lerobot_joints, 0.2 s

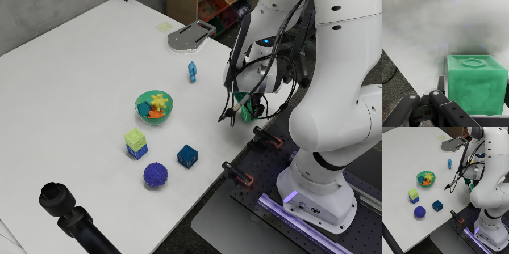R joints -33 37 0 -145 23 182 69, 320 -251 31, -1 0 -100, 83 -55 0, 65. Camera 2 508 955, 39 -47 -79, -77 -64 0
{"j1.pos": -32.7, "j2.pos": 36.6, "j3.pos": -0.3, "j4.pos": -145.4, "j5.pos": 22.5, "j6.pos": 181.7, "j7.pos": 68.6, "grip.pos": 74}

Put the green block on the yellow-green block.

{"j1.pos": -34.0, "j2.pos": 36.2, "j3.pos": 0.7, "j4.pos": -146.0, "j5.pos": 22.4, "j6.pos": 182.0, "j7.pos": 68.1, "grip.pos": 28}
